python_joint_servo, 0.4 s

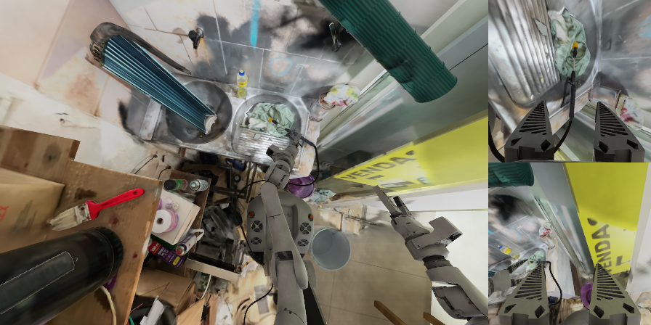R joints -100 14 24 -168 47 -67 -18, 348 -276 287, 78 -2 -63, -31 -88 -36, 119. L joints 45 -21 -19 -88 -74 46 48, 593 39 98, 56 -41 -71, 67 -28 69, 119. Camera 360 295 974, 15 1 -99, 3 -100 -1
right.servo_j([-1.740, 0.251, 0.416, -2.935, 0.826, -1.174, -0.322])
right.gripper.move(0.119)
left.servo_j([0.784, -0.374, -0.333, -1.543, -1.294, 0.801, 0.837])
left.gripper.move(0.119)

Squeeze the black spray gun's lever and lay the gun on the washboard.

left.servo_j([0.752, -0.368, -0.305, -1.472, -1.230, 0.734, 0.791])
left.gripper.move(0.080)
